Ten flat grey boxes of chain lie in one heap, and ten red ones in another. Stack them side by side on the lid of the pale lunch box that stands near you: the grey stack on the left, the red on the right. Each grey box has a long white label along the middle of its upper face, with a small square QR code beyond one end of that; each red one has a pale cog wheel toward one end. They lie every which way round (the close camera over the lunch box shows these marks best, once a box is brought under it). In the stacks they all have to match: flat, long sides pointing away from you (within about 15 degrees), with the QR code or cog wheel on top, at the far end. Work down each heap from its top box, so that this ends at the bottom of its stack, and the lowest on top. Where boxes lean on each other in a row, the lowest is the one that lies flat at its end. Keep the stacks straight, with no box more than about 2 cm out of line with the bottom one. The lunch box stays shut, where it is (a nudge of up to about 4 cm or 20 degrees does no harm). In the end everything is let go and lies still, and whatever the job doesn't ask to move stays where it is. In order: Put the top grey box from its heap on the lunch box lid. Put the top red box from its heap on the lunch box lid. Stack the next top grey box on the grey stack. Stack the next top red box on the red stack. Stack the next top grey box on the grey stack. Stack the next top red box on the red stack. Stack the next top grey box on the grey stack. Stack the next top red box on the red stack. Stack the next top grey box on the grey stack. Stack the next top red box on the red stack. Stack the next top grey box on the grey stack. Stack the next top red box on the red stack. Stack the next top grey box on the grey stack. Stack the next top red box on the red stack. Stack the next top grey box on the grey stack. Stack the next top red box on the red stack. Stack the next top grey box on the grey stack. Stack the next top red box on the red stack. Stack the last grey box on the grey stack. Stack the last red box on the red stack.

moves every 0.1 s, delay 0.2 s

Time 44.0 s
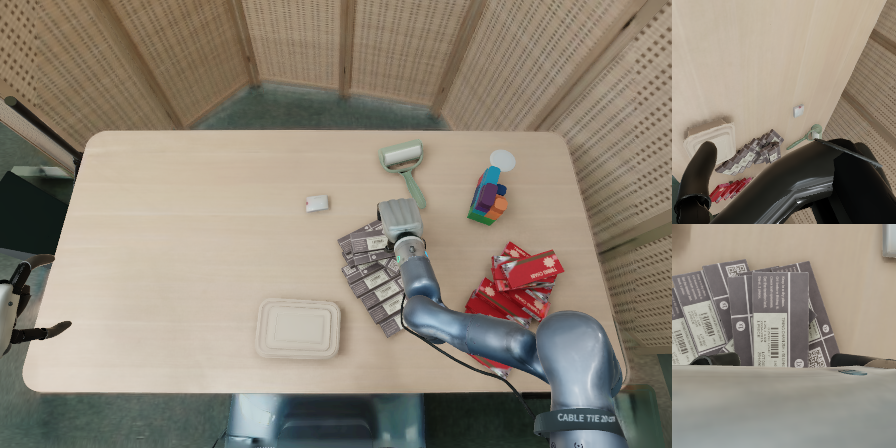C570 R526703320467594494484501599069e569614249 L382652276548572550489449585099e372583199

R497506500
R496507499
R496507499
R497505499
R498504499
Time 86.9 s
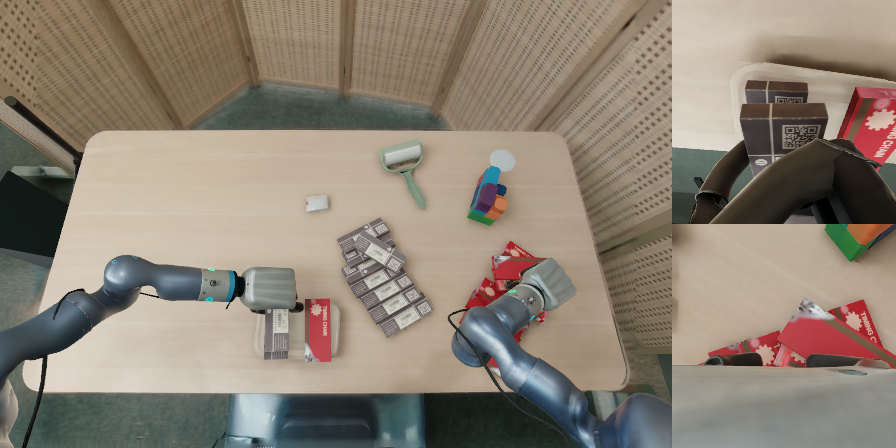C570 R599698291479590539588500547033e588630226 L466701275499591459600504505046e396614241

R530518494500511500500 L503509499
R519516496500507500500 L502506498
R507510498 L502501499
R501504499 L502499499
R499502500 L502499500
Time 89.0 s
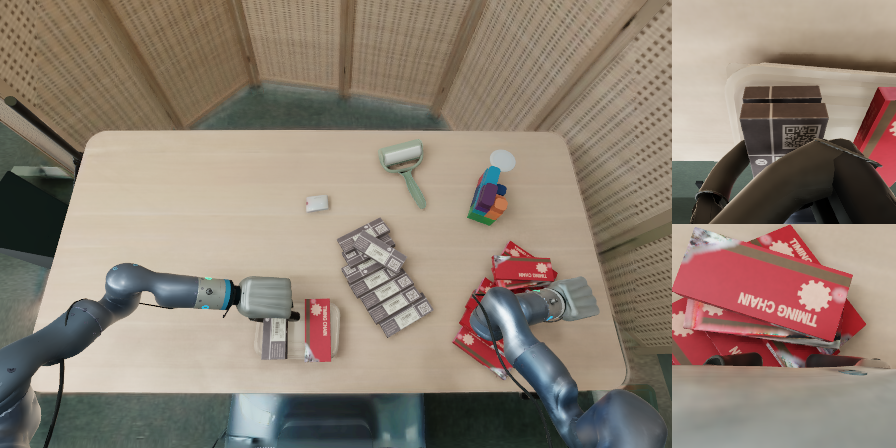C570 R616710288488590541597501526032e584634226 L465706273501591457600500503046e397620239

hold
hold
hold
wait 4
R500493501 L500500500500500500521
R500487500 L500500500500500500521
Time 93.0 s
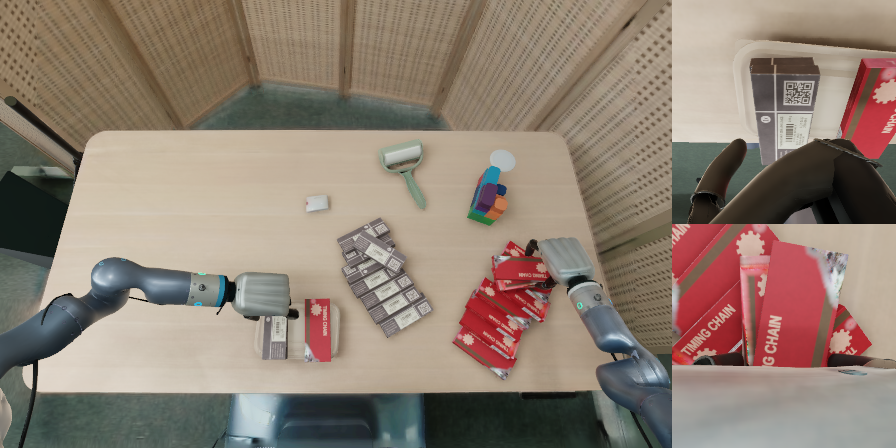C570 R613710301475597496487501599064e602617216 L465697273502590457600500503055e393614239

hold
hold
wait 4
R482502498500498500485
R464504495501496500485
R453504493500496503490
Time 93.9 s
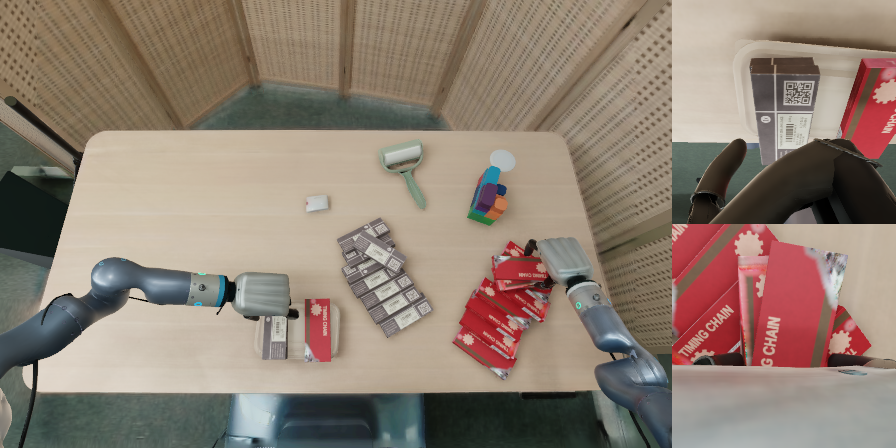C570 R612710301476597496486501599064e602617216 L465697273502590457600500503055e393614239

R455505492499496503500
R471504494499498503477
R489503496499500503478
R499503496499501501481
R500503497499500500481
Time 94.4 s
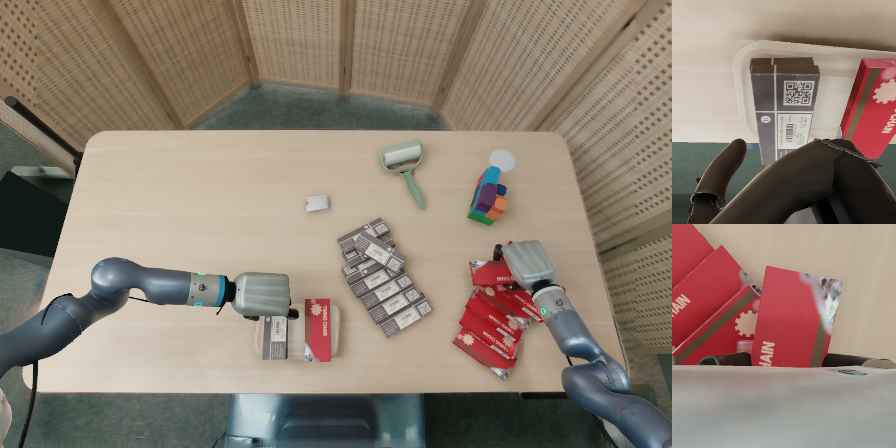C570 R595711299475597495479499598052e603619211 L465697273502590457600500503055e393614239

R500502497499500500481
R500500497
R500497498
R500494499
R501491500
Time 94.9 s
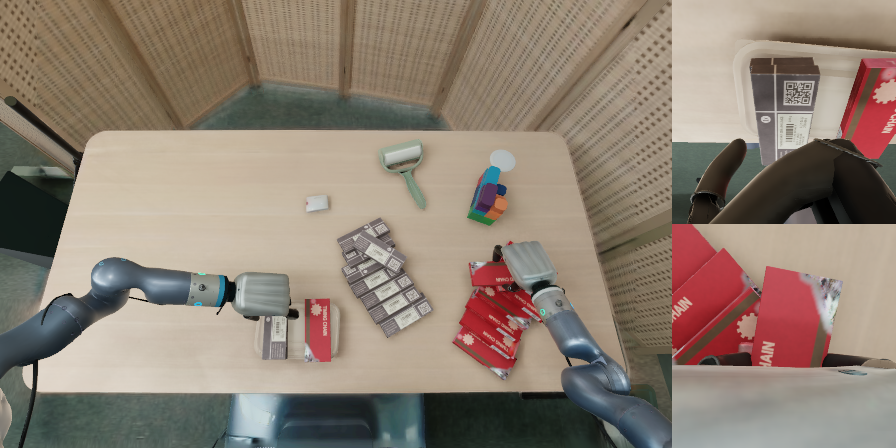C570 R595711298475597495479500598051e603618211 L465697273502590457600500503055e393614239

R502492501
R503495502
R502497502
R501497502
R501497502
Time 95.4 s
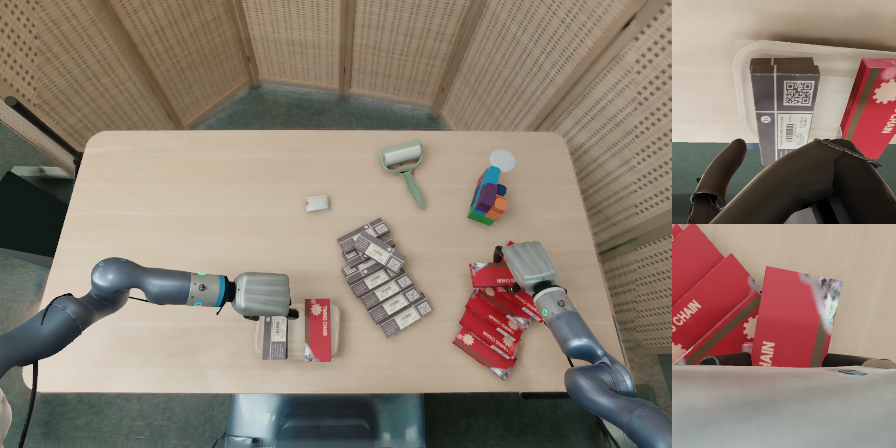C570 R594710298475597494479501598051e604617210 L465697273502590457600500503055e393614239

R501497502
R501497502
R501498501
hold
hold
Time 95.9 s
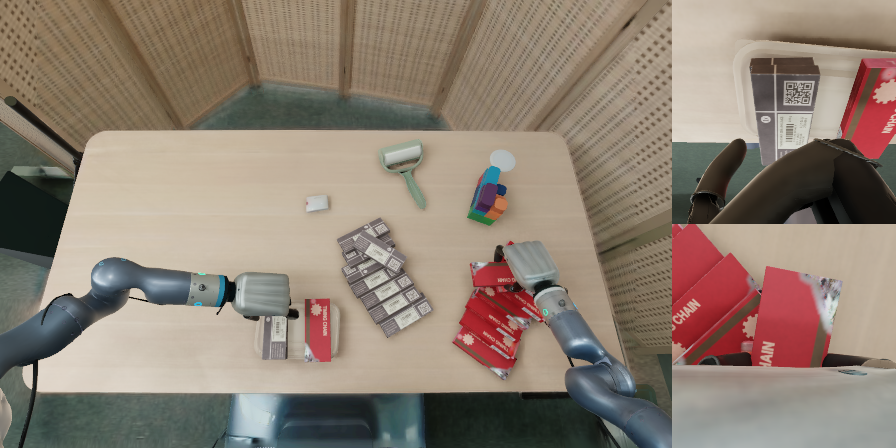C570 R595709298475597494479500598051e604616210 L465697273502590457600500503055e393613238

hold
R490496498500498500490 L491493504500496500500
R481492495500495500490 L482486507500491500500
R464491491500489502490 L471479513500479500512
R455491487500483501490 L464476515499471499512
R445491485500476500490 L458477517499467500516
R441489486500472500490 L459477517499466500513
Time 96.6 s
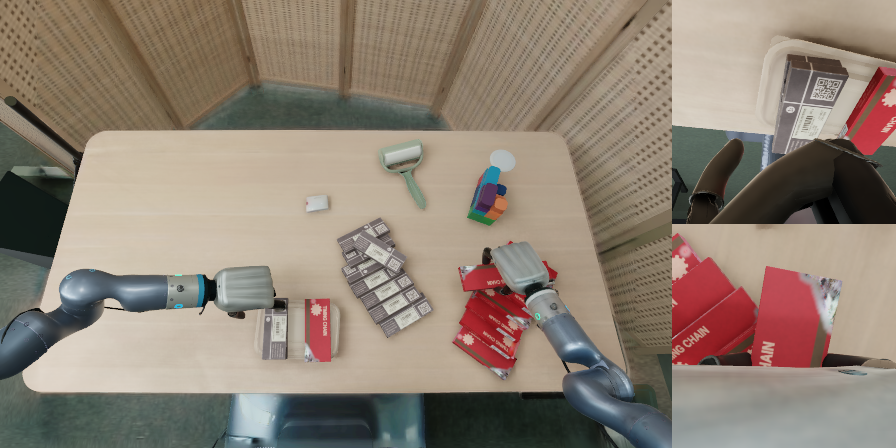C570 R584706295475596492468500595051e605613210 L456691275511590458597499523061e385608231

R439489487501470499490 L459477517499465500511
R439490487501469500490 L458477517499465500507
R438491486501469500490 L459478516500467500505
R439492488502468499490 L460479515500468499500
R437492487501469500490 L468483512499477499500
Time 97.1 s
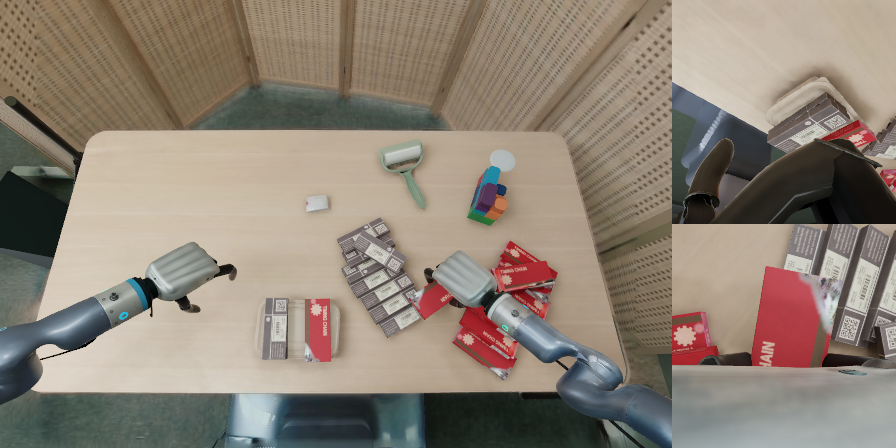C570 R554702285480596479427500568051e602605222 L436680283535589470566500575075e373598210

R436493487501469500490 L475487510499485500500
R435494485500469501490 L488492505500493500500
R435495485501468501490 L497497502
R435496485501470501490
R434497484501472501490
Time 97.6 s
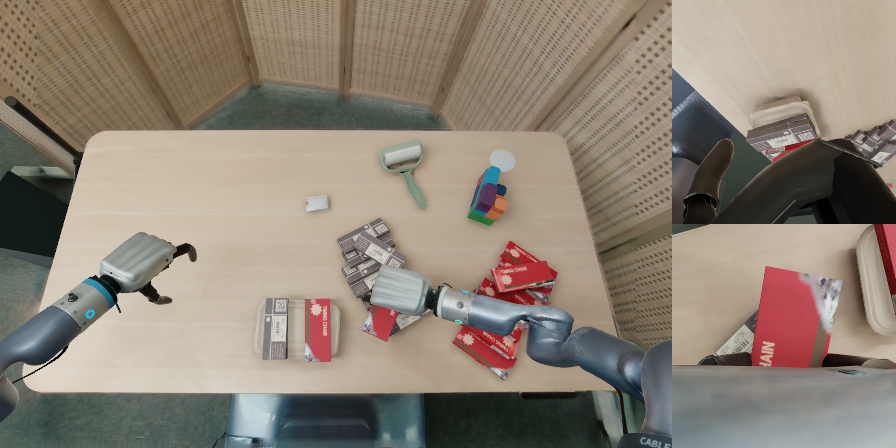C570 R523698277493596472402498520051e588602240 L423673287543588481540500592075e371593202

R435500483501479500490e457508521 L501499500
R437503483501484500490 L501499500
R457511488500491500490 L501499500
R475519493500495500490
R491520497
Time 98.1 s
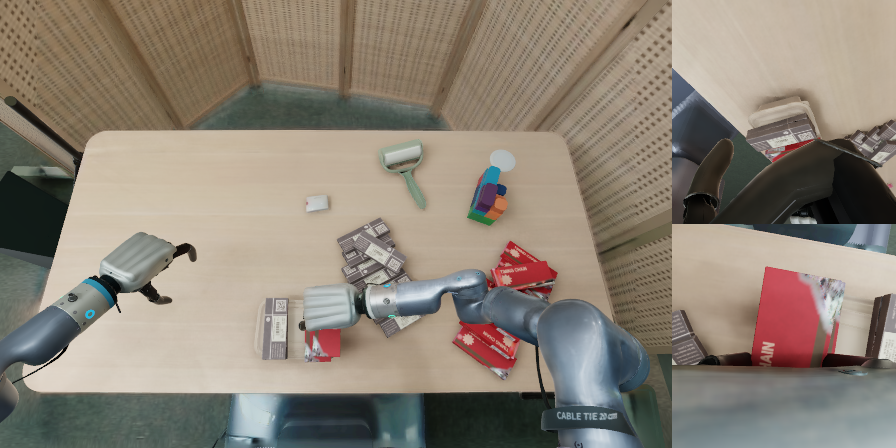C570 R492698269502596472401497483051e567605252 L423673287543588481540500592075e371593202

R496516497
R499512498
R500509498
R500505498
R500503499
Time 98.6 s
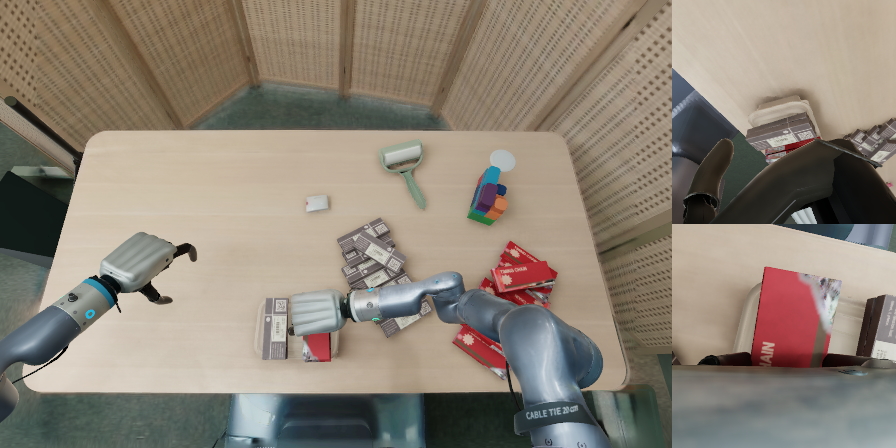C570 R488705268503596472402497480051e561612252 L423673287543588481540500592075e371593202

R500502499
R500502499
R500502499
R500502499
hold
hold
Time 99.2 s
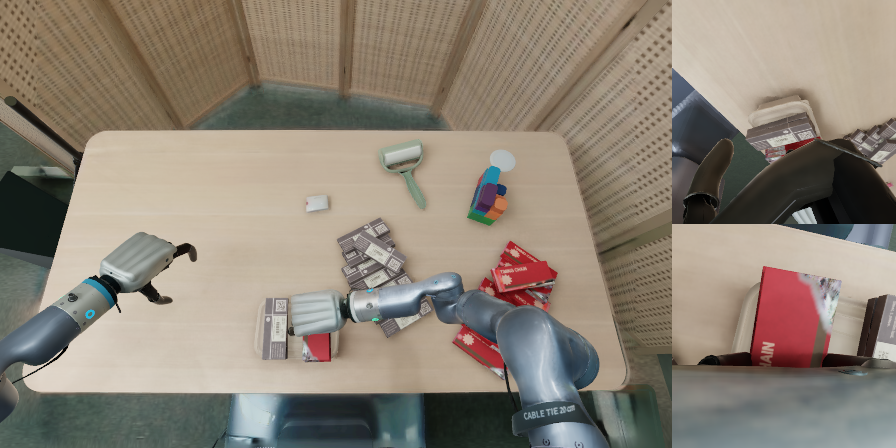C570 R488706268503596472402497480051e561613252 L423673287543588481540500592075e371593202

R500501499500500500522
R500500499500500500522
R500500499500500500511
R500500500500500500505
hold
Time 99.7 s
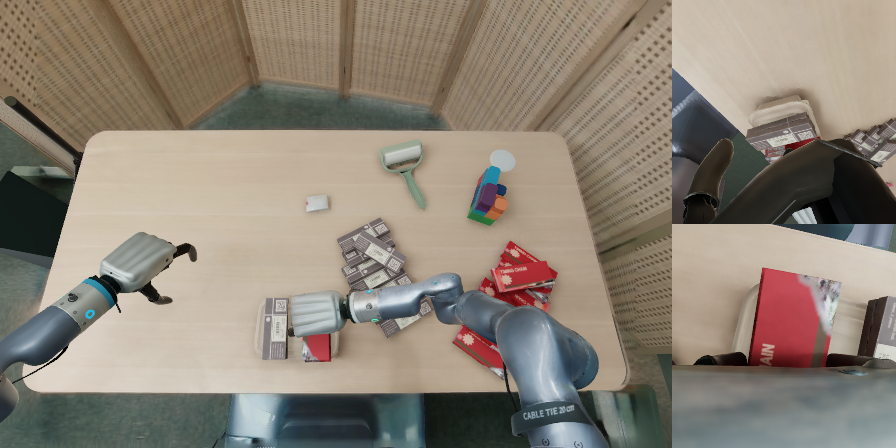C570 R488706268503596472402497480060e561613252 L423673287543588481540500592076e371593202

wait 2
R500491501
R500483501
R503479505500501500500
R507481509500502500500
R511488513498506501500
R514493516495510503500
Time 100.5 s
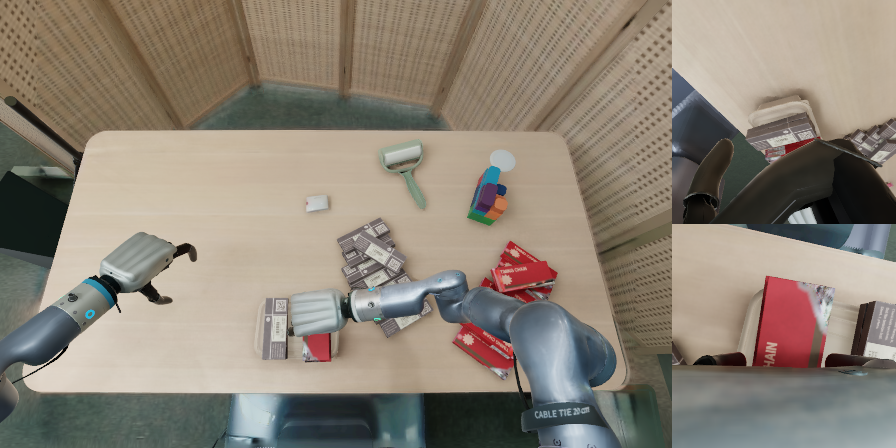C570 R489701268503596471402497481060e563609252 L423673287543588481540500592076e371593202

R517496517493515504505
R518497518492519505505
R517498517490525507505
R517500516489528508505
R518501515489531510506
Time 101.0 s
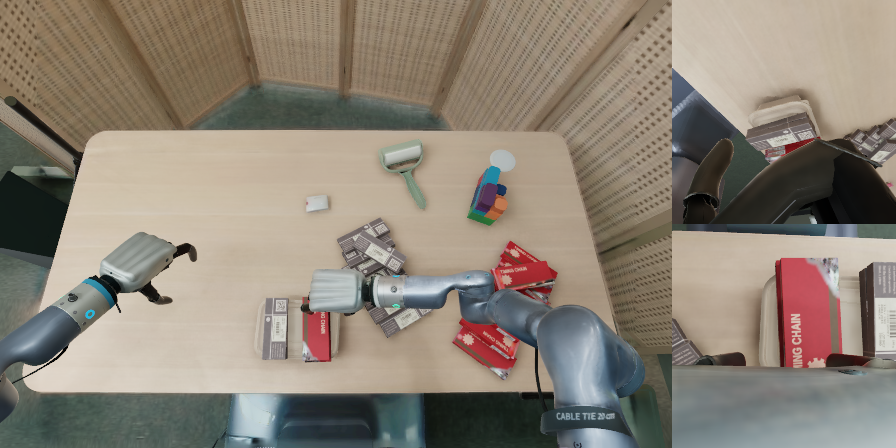C570 R496697276488592461401490506061e571609249 L423673287543588481540500592076e371593202

R518500515490532510505
R519501514490533510505
R518501514492533511505
R517502512493533510506
R515502510493532509505e512539448
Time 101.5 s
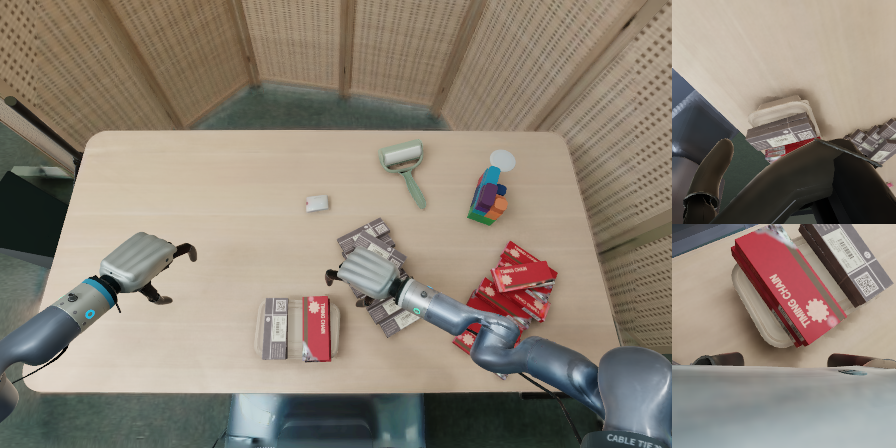C570 R504697285452581465422480559064e586619235 L423673287543588481540500592076e371593202

R513502510493532508505e499543445
R512502510494532507505
R509500510494532507505
R509500512495532505500
R509500513495532502500
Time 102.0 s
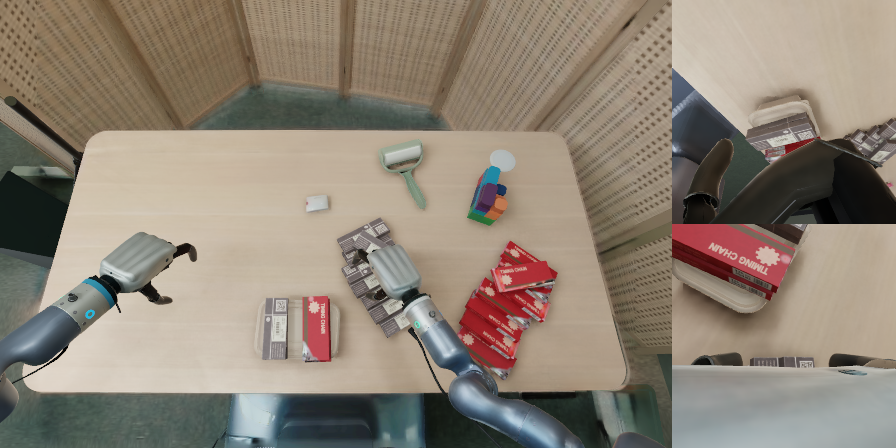C570 R513699293435576494467479592066e588638212 L423673287543588481540500592076e371593202

R510501514494531499500
R508501514493530498500e455514528
R507502514492529498500e452507537
R508502515492524496500
R507503515492521497500
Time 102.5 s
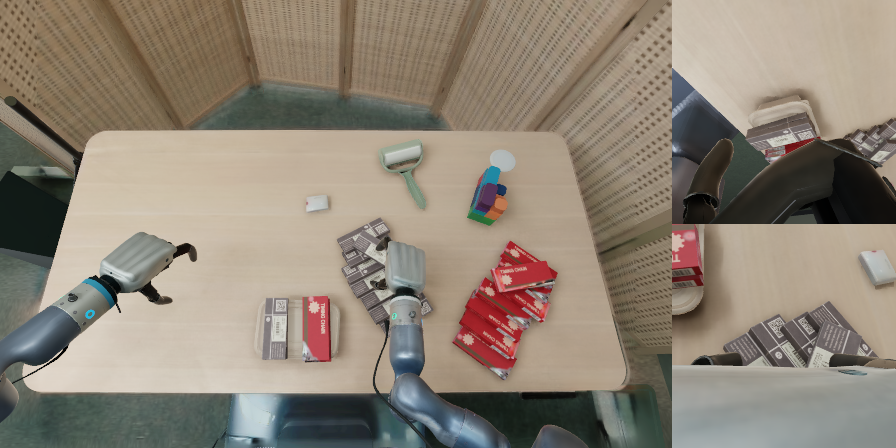C570 R522700301443579522523489597067e570649214 L423673287543588481540500592076e371593202

R508504516492517497500e470482542
R509504517494513496500e474482533
R508506516496508497500
R506510513497504498500
R502507507
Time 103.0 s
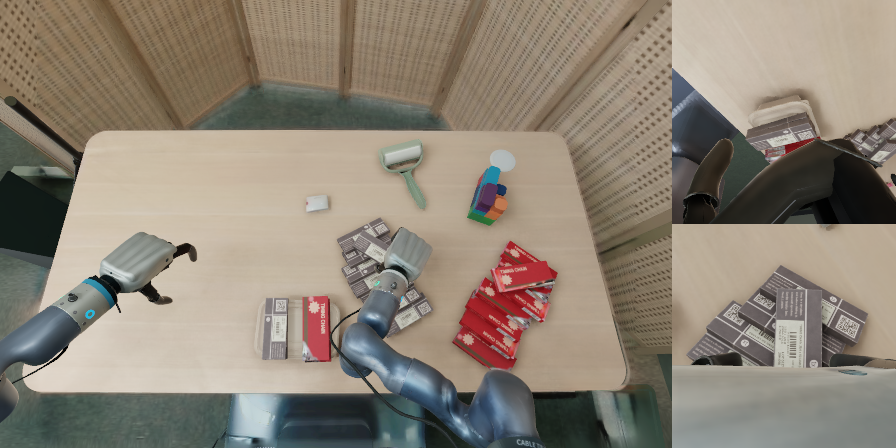C570 R527704309457586528553499585067e553645231 L423673287543588481540500592076e371593202

R499502502e499495506
R498500500e501495505
R501498502
R501499501
hold
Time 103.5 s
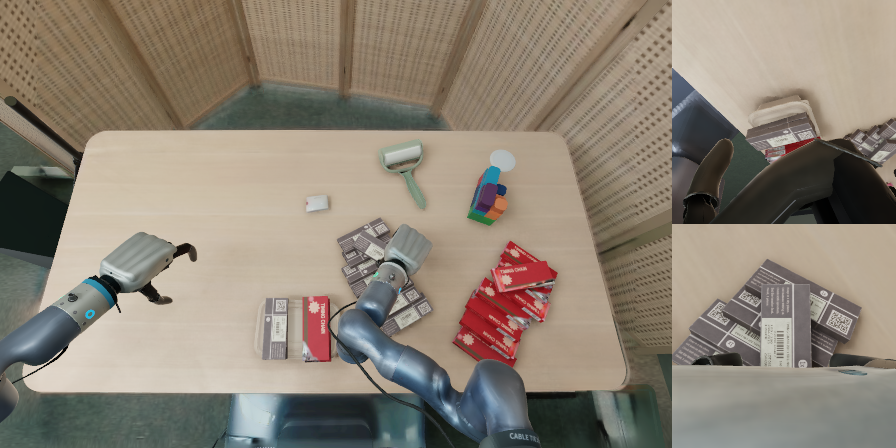C570 R528706311458587527554500584067e550642234 L423673287543588481540500592076e371593202

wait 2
R495508504
R490516508
R487521505
R490521503
R495516501500499500490
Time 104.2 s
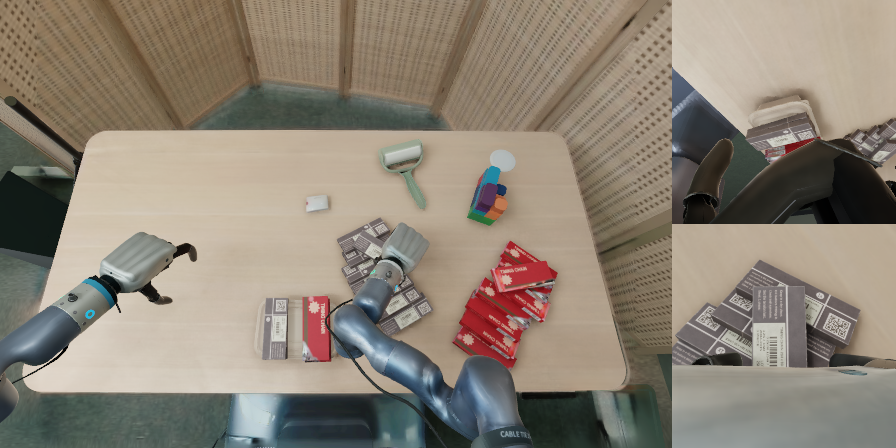C570 R527710313458586528556500583067e546641236 L423673287543588481540500592076e371593202

R497510500500499499490
R498506499500500499464
R498501500500499500466
R498500500500499500484
R499500500500500500484
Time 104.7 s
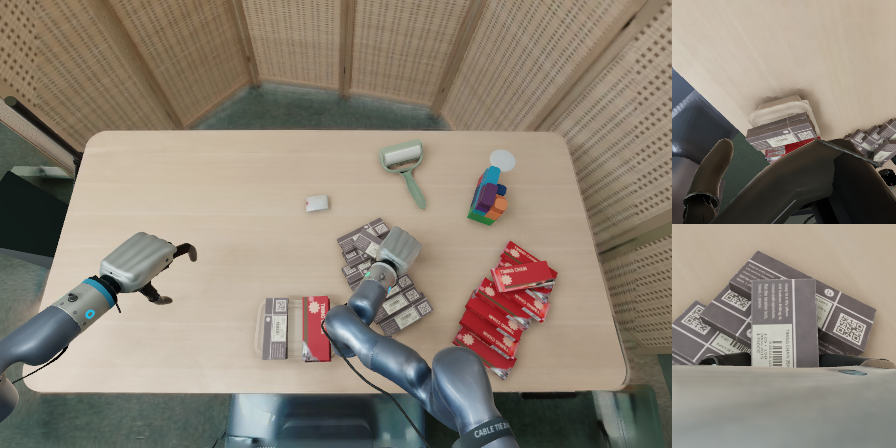C570 R525716314458586528555500583049e540637239 L423673287543588481540500592076e371593202

R500500500500500500484
R499494499
R499488499
R502477502
R503470502
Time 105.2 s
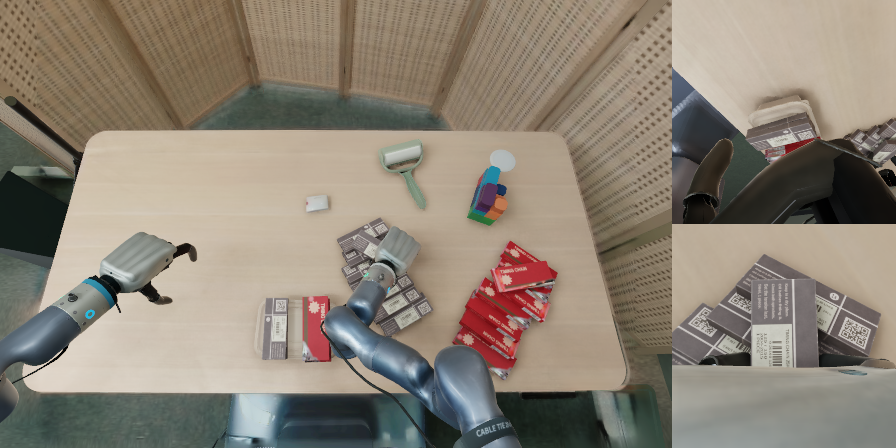C570 R524715313458586527554500584049e541637240 L423673287543588481540500592076e371593202

R503480503e509487511
R503493502e502491507
R500498501
R499498501
hold
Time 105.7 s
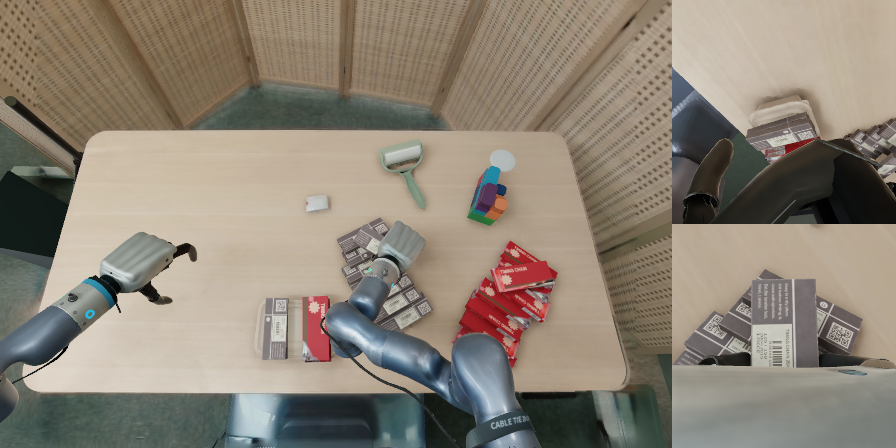C570 R525707313458586527555500584049e546633243 L423673287543588481540500592076e371593202

hold
R495491497499497500490
R490483493498495501490
R484483489497488503490
R481486485496483503490
R479488483494476503490e534478508
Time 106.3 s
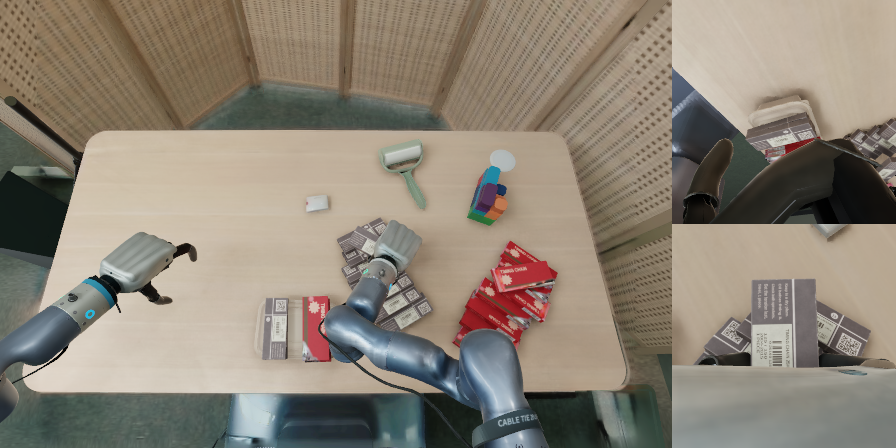C570 R521703311455587522549503587049e549630245 L423673287543588481540500592076e371593202

R478490482492471503490e539472508
R479490483492466502490
R478491484492464502490
R478492483492464501490
R477492484493465500490
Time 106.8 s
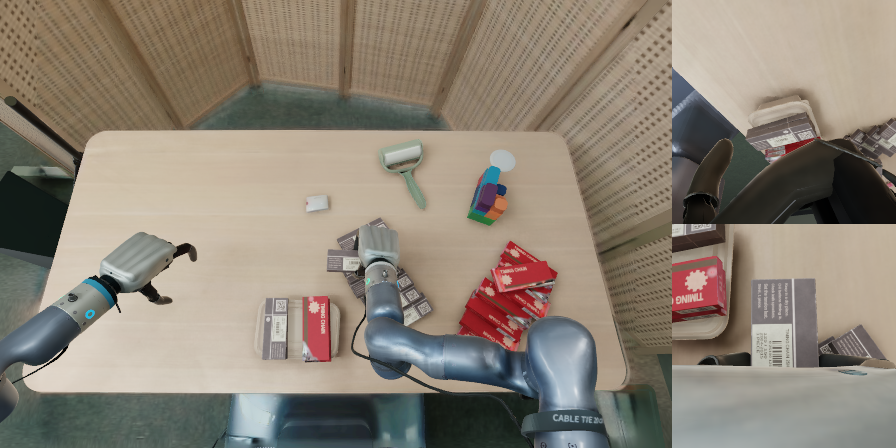C570 R508698301450585485499517599049e566619248 L423673287543588481540500592076e371593202

R475493483496466500490
R473493484498466501490
R473495483499467501490
R473494484501469501490
R473495482503470503490
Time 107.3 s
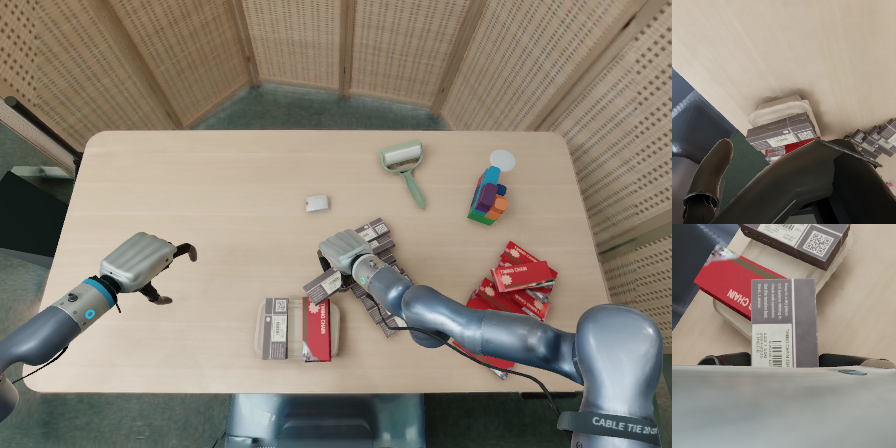C570 R496695291473583451440525576049e571604251 L423673287543588481540500592076e371593202

R472496481504471505490
R472499480504472506490
R471501478503472507490
R471501478502474509490
R471502478502476509490
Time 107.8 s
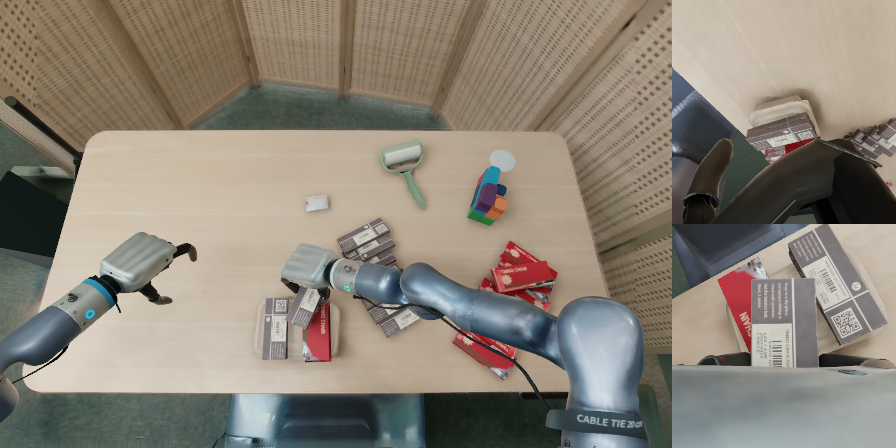C570 R483694282495586448408516536049e567603252 L423673287543588481540500592076e371593202

R471504478501481508490
R471506478500485508490
R474511480499490506490e481526495
R477515481499493504490
R486516488499497502490
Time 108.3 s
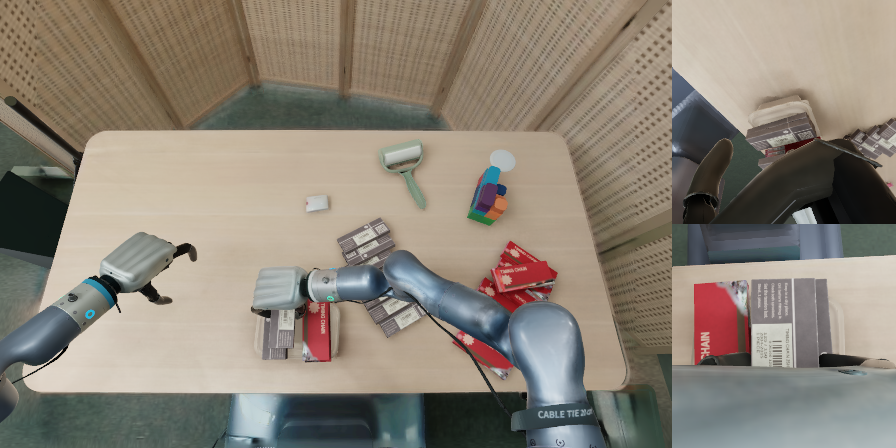C570 R470696272501587451400503502049e558613252 L423673287543588481540500592076e371593202

R494515494
R498511499
R498508498
R498504498
R499501498
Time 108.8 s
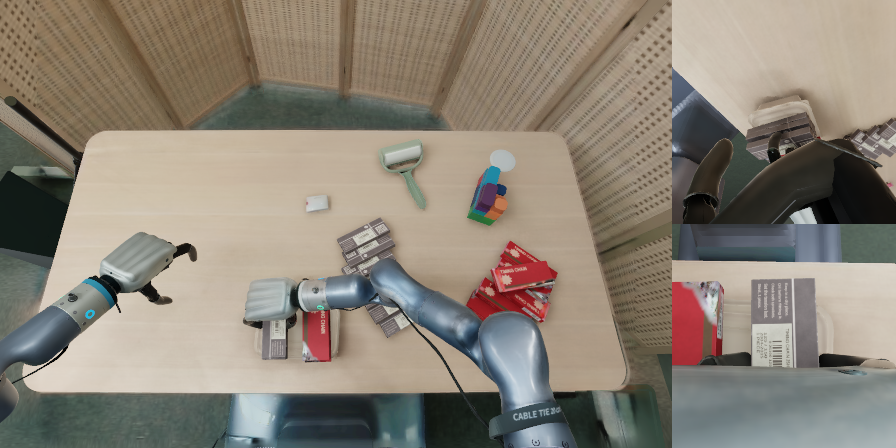C570 R466703269501587451400501498049e553621250 L423673287543588481540500592076e371593202

hold
hold
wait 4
R499500499500499500518
R499500499500499500518
R500500500500500500508
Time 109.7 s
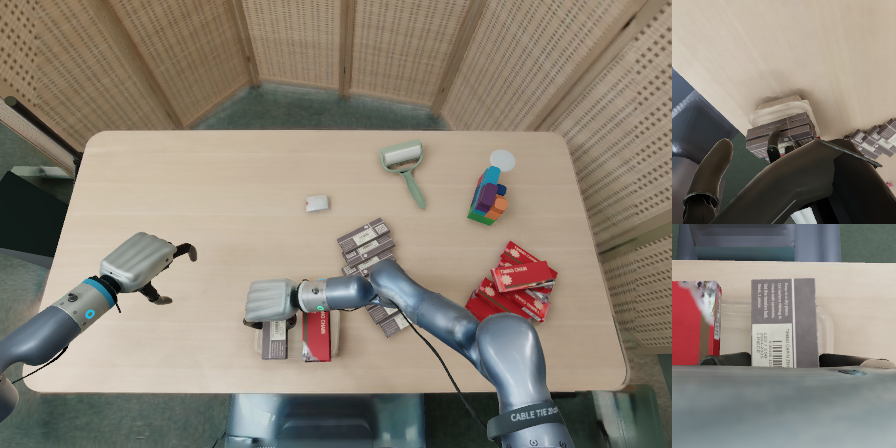C570 R465703268501587450400500498049e552622250 L423673287543588481540500592076e371593202

hold
hold
hold
R500489501
R500478501
R517478504501501500500
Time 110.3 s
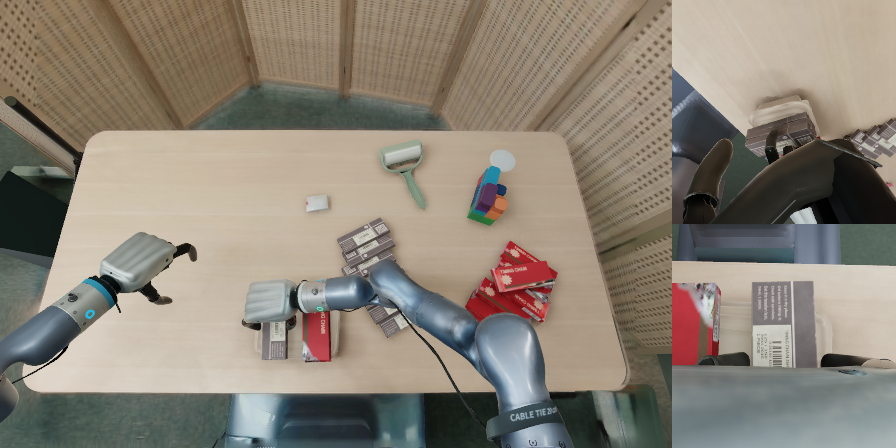C570 R465703268501586450400500498054e553621250 L423673287543588481540500592076e371593202

R535484506502502499500
R547493509502507496500
R549497509502509495500
R550500508502513494500
R550501508502516493500
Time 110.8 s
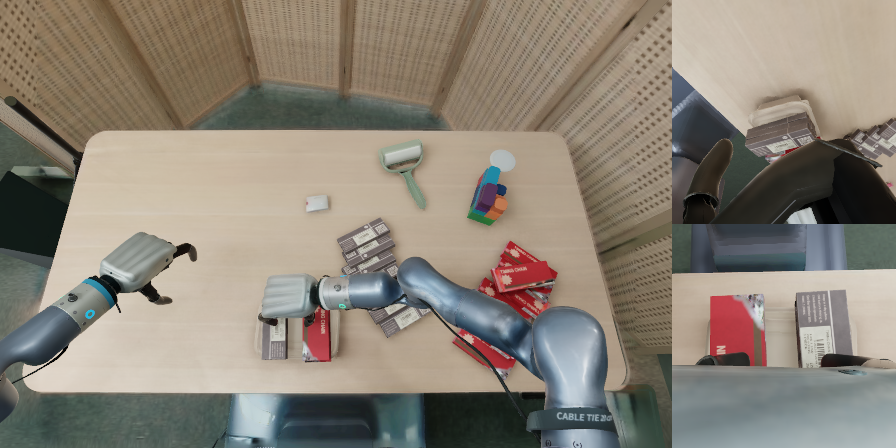C570 R478695269500587451400502503054e567613250 L423673287543588481540500592076e371593202

R550502506502519492500
R550502506502522491500
R550502506501526491500
R549503506500528491500
R549503506499529491496
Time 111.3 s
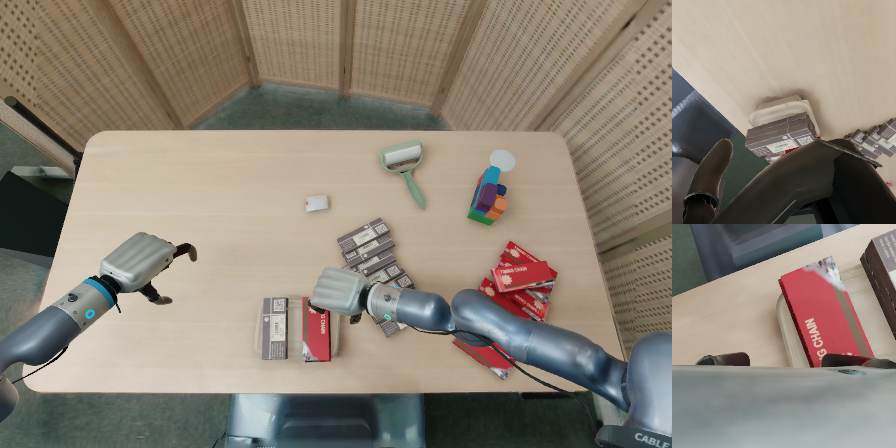C570 R501695273497589455408514535054e586606242 L423673287543588481540500592076e371593202

R549503506498529491500e512490490
R548503506498530493500e508491493
R549503507499528492500
R548504505499529494500
R547504505499531496500
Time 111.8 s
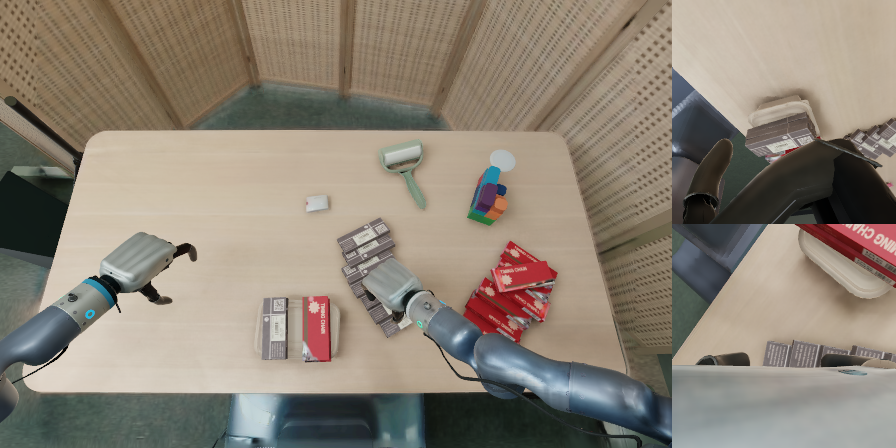C570 R525697277485589457441527576054e594603235 L423673287543588481540500592077e371593202

R546504504499531498500
R545505503500531499500
R546505503501533499495
R545506503502533499495
R545506504504534499500
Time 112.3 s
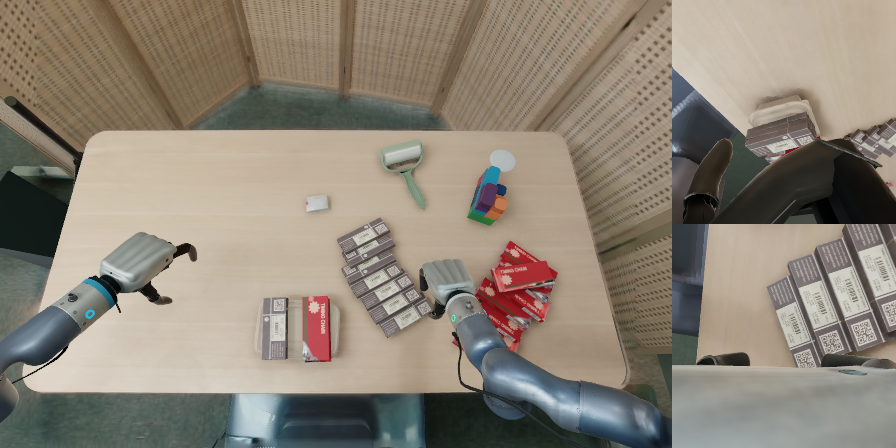C570 R550698280468590470493529595054e597608230 L423673287543588481540500592077e371593202

R546507503505535499500
R545507503506534498500
R545507503507534498500e489521501
R544507503507534497500e486520504
R545506504507534495500
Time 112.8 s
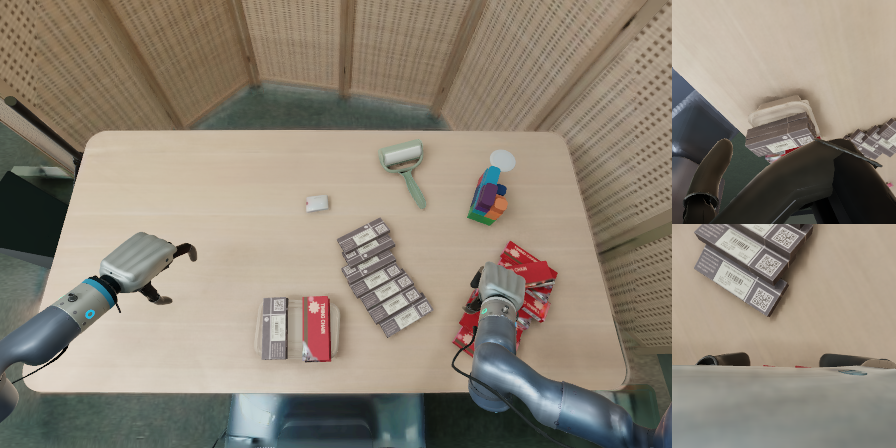C570 R573701284459591503551520583053e595619226 L423673287543588481540500592077e371593202

R542507505507530495500
R542508504506527495500
R543508504505522496500
R543508504504519496500
R541509505503514497500
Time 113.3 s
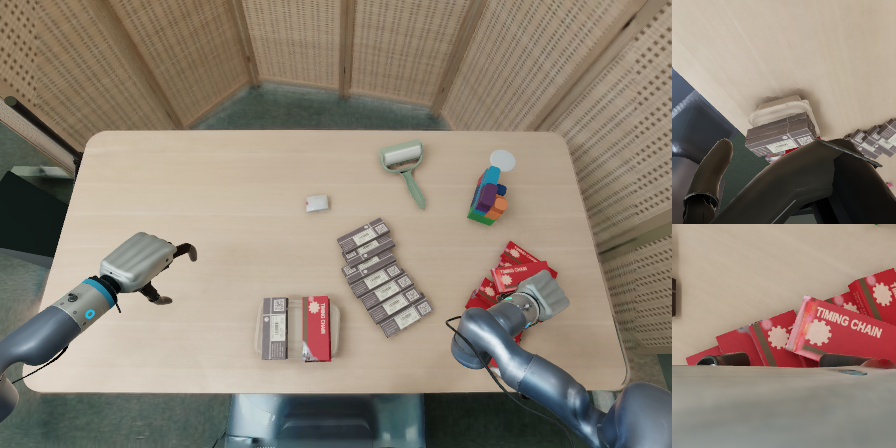C570 R597704287477591533589506545053e588627229 L423673287543588481540500592077e371593202

R537509505502510498500
R525511503501506498500
R514513502
R503509502
R501502501
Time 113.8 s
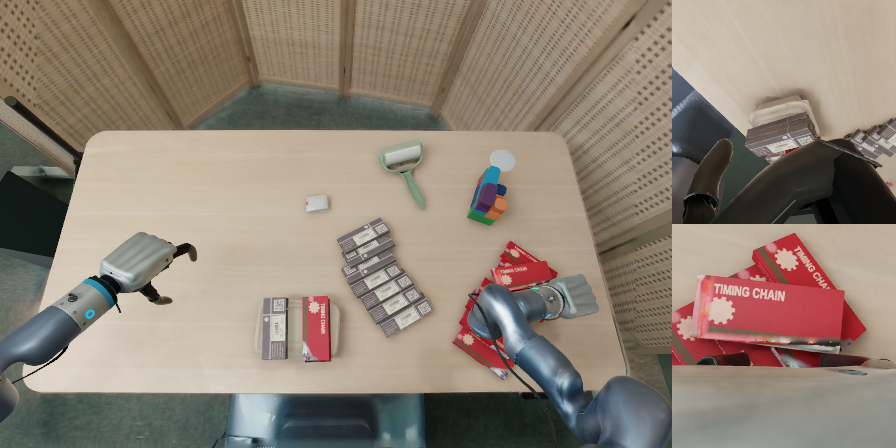C570 R615709289489591541596500526052e584630230 L423673287543588481540500592077e371593202

hold
hold
R499501501
R499503501
R499504501
R500504501
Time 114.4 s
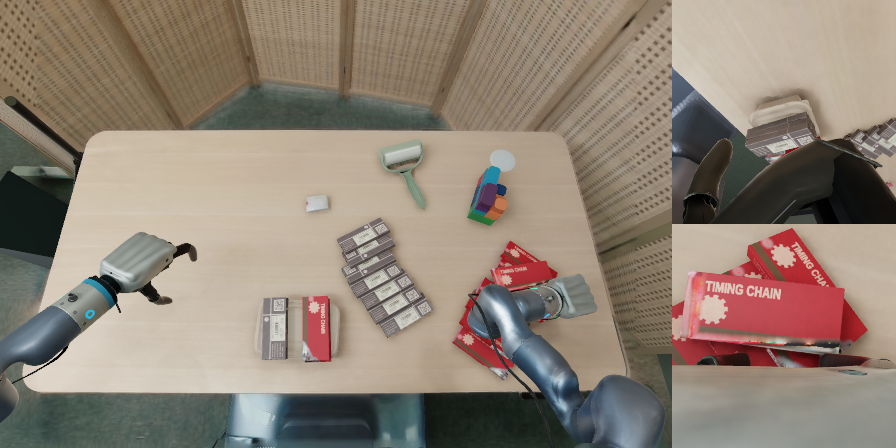C570 R616711289489591541596500527052e583631230 L423673287543588481540500592077e371593202

R500504500
R500504500
R499504500
R499503500
R499503500
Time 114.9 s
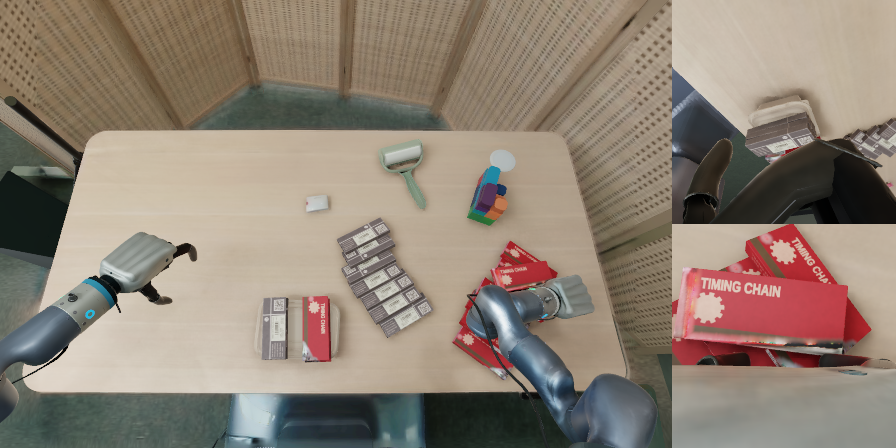C570 R616713289489591541596500527052e582632231 L423673287543588481540500592077e371593202

R499502501
R499501501
hold
hold
hold
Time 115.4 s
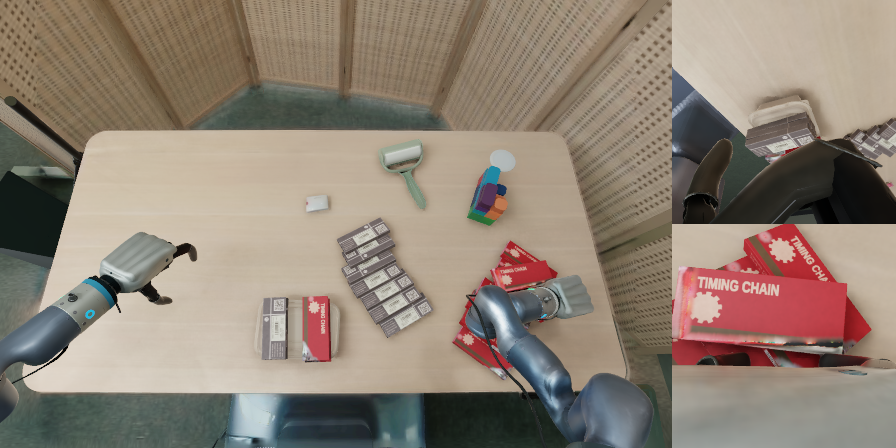C570 R616713289489591541596500527052e581632231 L423673287543588481540500592077e371593202

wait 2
R499496500
R499490500
R496491510501497500500
R493495520501494499500
R488497526500492500500
R486498526500492500500
R486498526501492500500
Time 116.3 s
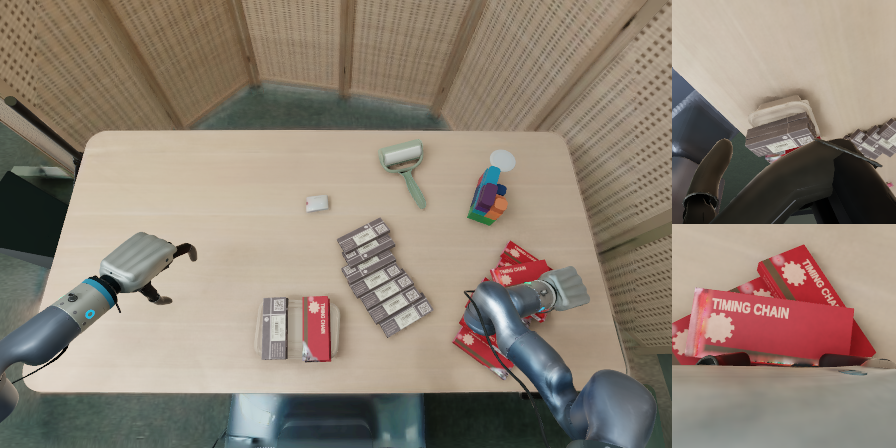C570 R612711294486591540594501533052e581631232 L423673287543588481540500592077e371593202

R486499526501492499500
R487499526500492499500
R486499525500491500500
R492500515501495500500
R499502504
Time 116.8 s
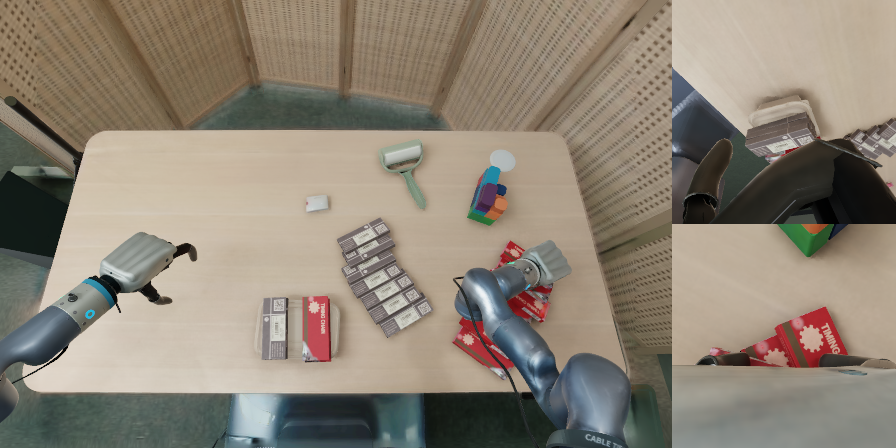C570 R605711307480590537589501546052e575630237 L423673287543588481540500592077e371593202

R502501500
hold
hold
R502499499
R502499499
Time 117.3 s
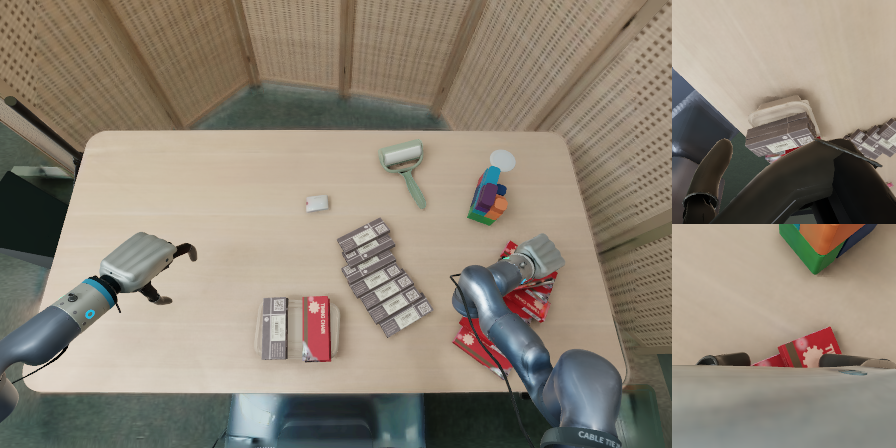C570 R603712310479590537587500549052e574630238 L423673287543588481540500592077e371593202

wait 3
R501501500501500500500
R501502500503500501500
R500504499503500502500
R500505499503500502500
R500504500503500502500
R499504499503499502500
R499503499
